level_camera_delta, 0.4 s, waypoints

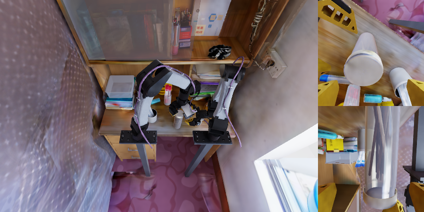R 188 839 549, -94 34 11, -12 0 -99, 84. L 128 767 535, -5 100 -3, -84 -6 -54, 78. Camera 965, 0 80 60, 100 0 0

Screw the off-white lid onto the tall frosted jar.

R500500499500500500501 L507474506504497496499
